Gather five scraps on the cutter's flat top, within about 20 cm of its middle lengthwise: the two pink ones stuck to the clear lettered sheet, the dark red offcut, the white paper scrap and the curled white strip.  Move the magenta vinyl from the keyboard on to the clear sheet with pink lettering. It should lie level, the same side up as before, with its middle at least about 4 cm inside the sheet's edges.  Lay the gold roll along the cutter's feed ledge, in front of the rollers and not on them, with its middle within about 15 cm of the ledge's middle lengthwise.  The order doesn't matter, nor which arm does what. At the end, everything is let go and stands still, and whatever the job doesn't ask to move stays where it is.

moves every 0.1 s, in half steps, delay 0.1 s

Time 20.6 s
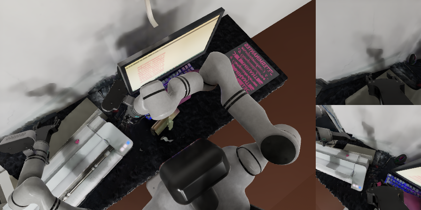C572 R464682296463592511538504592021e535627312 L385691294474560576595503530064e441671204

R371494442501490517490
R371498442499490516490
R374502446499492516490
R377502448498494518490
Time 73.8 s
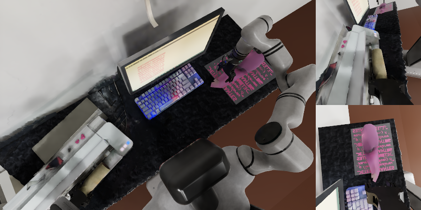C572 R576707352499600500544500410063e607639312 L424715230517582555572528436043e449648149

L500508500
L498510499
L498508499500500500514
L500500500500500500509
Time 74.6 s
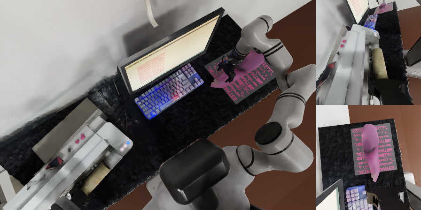C572 R576707352499600500544500410063e607639312 L424716230517582555572528436052e449649149

hold
L500496496500500500507
L504494490500500500507
L504496490500500500505
L500498496
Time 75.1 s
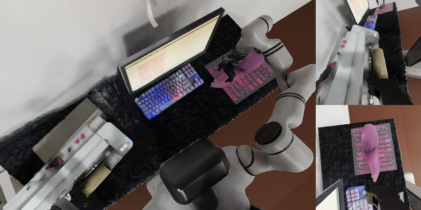C572 R576707352499600500544500410063e607639312 L425715229517581556572528436058e450649149

hold
hold
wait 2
L498500499504500505500
L499500502510500511500
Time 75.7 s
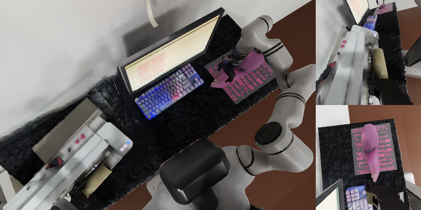C572 R576707352499600500544500410063e607639312 L425715229517581556571529436059e451649148

L502502501512498515500
L500502500512498515500
L500502500512498512495
L499502502512498512495
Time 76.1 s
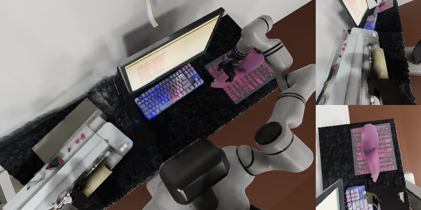C572 R576707352499600500544500410063e607639312 L424715229509578562567541439058e459651146

L501502503513498513495
L501500503513496513500
L502500501509496505460
L502500501503498499460
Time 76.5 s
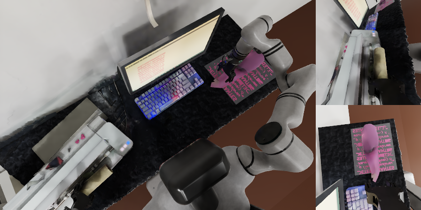C572 R576707352499600500544500410063e607639312 L424715229502573568564552443048e467654145

L500500500500500500460
L500500500500500500460
L500500500500500500460
hold
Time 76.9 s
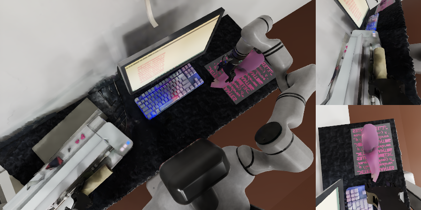C572 R576707352499600500544500410063e607639312 L424715230502573569564552444042e467654146

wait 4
L499496502498496496490
L496494502495494490490
L494494506492494486490
L494496506490492482490
L497500505491494485490
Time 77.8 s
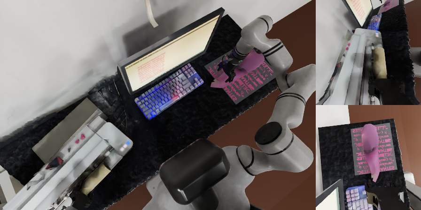C572 R576707352499600500544500410063e607639312 L424714230505575566572544445042e463653146

L496502502494496491490
L497506501
L500506500
L502506501
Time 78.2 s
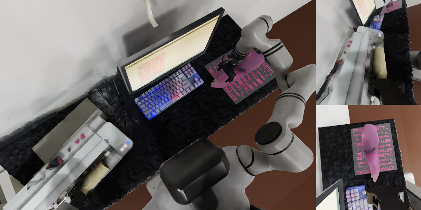C572 R576707352499600500544500410063e607639312 L423714231507577563575538446041e459652146

L502506501
L502504501
hold
hold
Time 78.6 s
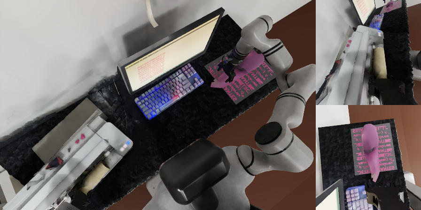C572 R576707352499600500544500410063e607639312 L423715231507577563575538446041e459652146

hold
L502504501
L502504501
L500504500
hold
L500502500500500500514
L500502500500500500505
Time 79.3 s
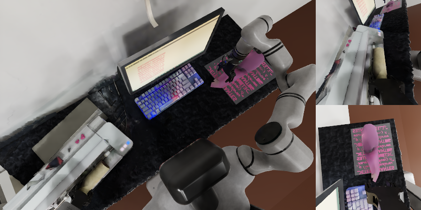C572 R576707352499600500544500410063e607639312 L423715231507577563575538446041e459652147

hold
hold
hold
hold
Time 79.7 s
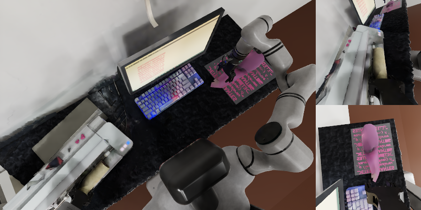C572 R576707352499600500544500410063e607639312 L423716231507577563575538446047e459652147

hold
hold
L500498500
L500498500500500500508
L500498500500500500508
L500498500500500500506
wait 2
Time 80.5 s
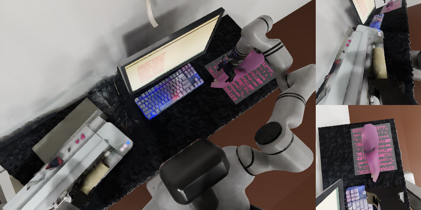C572 R576707352499600500544500410063e607639312 L423716231507577563575537446054e459652146

hold
L498484487
L497468475
L496462465
L497460463
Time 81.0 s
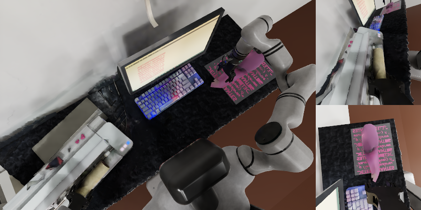C572 R576707352499600500544500410063e607639312 L422711228507577564575538446054e460649145

L497458463
L494456464
L493452463
L488448462
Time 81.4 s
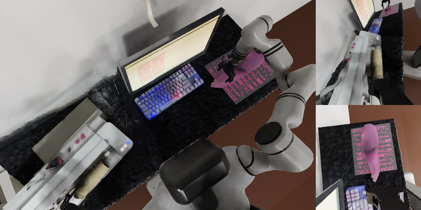C572 R576707352499600500544500410063e607639312 L422702221507577564575538446054e461643142

L493468477
L498492492
hold
hold
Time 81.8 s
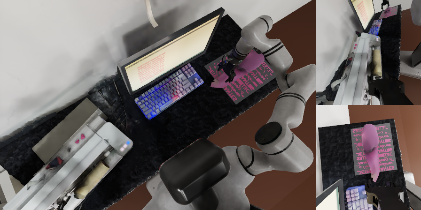C572 R576707352499600500544500410063e607639312 L420697217507577563575538446054e461639140

hold
hold
hold
hold
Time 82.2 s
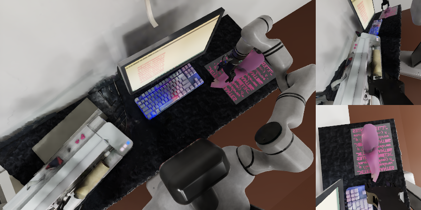C572 R576707352499600500544500410063e607639312 L420697217507577563575538446054e461639140

hold
hold
hold
hold
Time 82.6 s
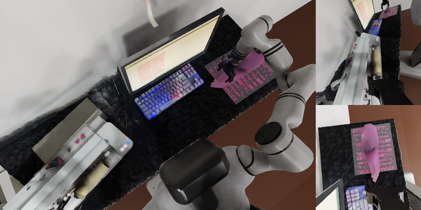C572 R576707352499600500544500410063e607639312 L420697217507577563575538446054e461639140

hold
hold
hold
hold
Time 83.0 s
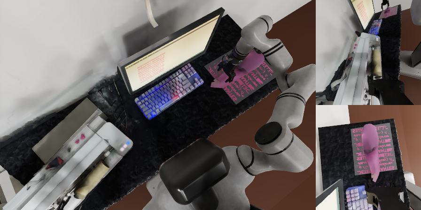C572 R576707352499600500544500410063e607639312 L420697217507577563575538446054e461639140

done
